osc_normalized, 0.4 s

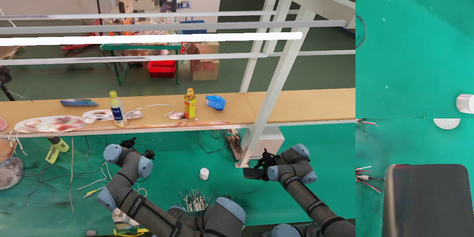R 357 -295 202, 8 52 -85, 99 -15 0, 75. L 353 367 396, 39 -32 -86, 34 -82 46, 87. Camera -226 238 1286, 71 -5 -70, -7 -100 0

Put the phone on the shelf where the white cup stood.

[0.106, 0.500, 0.442, -0.009, 0.005, -0.186, 0.20, 0.000, 0.000, 0.000, 0.000, 0.000, 0.000, -1.00]
